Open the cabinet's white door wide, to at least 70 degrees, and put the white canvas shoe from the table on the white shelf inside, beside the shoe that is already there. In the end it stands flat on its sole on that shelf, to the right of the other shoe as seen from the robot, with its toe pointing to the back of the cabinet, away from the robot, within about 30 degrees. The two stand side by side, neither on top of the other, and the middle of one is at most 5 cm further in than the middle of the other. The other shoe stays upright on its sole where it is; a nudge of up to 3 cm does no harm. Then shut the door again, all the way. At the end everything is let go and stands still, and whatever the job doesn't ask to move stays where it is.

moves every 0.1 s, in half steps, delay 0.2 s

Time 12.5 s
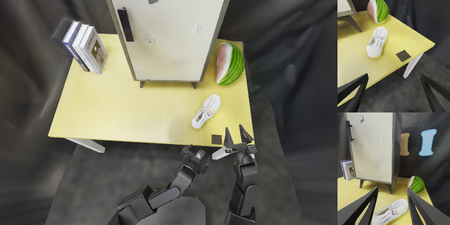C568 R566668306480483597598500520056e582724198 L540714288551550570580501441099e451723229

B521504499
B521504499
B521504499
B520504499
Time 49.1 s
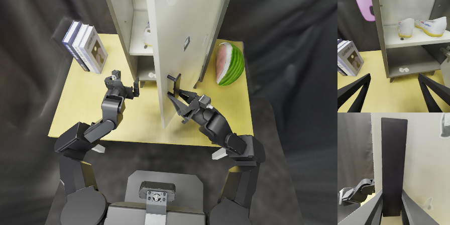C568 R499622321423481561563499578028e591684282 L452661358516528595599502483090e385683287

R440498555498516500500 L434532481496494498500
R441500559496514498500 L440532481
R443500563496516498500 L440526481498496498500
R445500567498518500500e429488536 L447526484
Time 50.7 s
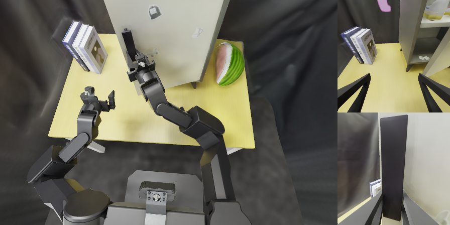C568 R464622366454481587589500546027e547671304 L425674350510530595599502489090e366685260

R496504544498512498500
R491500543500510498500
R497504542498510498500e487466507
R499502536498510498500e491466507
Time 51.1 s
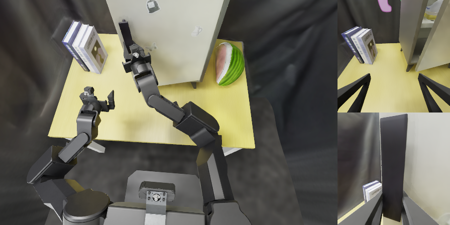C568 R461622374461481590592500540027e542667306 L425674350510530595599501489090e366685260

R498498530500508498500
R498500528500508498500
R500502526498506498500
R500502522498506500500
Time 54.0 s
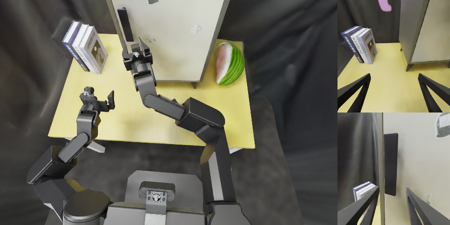C568 R466623374470481594595500530052e545658308 L425674350510530595599501489090e366685259

R495514482
R494512480
R496512480e506500500
R496512480e508498499
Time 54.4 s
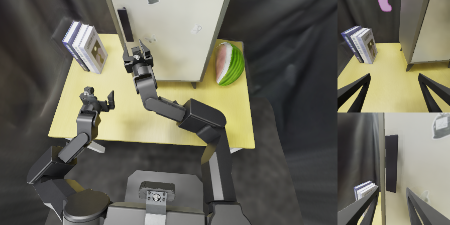C568 R466623372470481594595500530052e546658308 L425674350510530595599501489090e366685259

R495508486
R493504489
R491502491
R491504491
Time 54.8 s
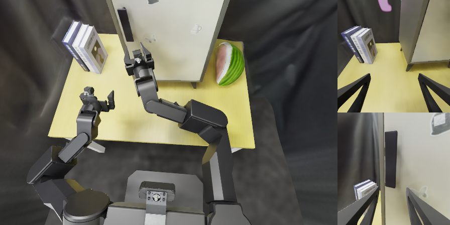C568 R467625371470482594595500530052e547658307 L425674350510530595599501489090e366685259

R493502493
R494502494
R496500498
hold
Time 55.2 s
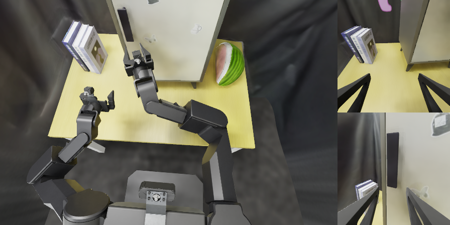C568 R466625369469482593595500531052e547658307 L425674350510530595599501489090e366685259

hold
hold
hold
hold
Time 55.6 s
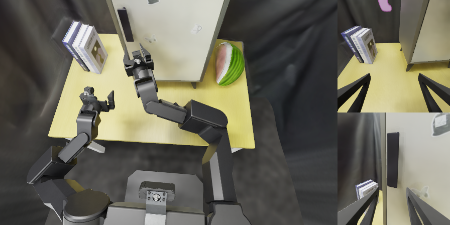C568 R466625369469482593595500531052e547658307 L425674350510530595599501489090e366685259

hold
hold
hold
hold
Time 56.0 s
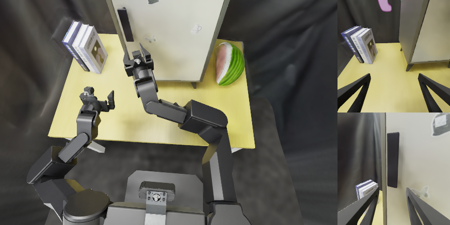C568 R466625369469482593595500531052e547658307 L425674350510530595599501489090e366685259

hold
hold
hold
hold
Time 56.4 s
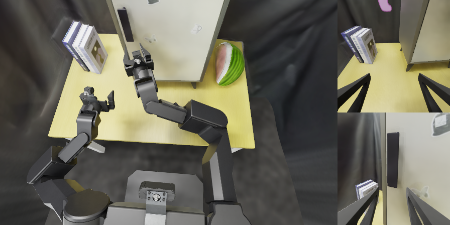C568 R466625369469482593595500531052e547658307 L425674350510530595599501489090e366685259

done
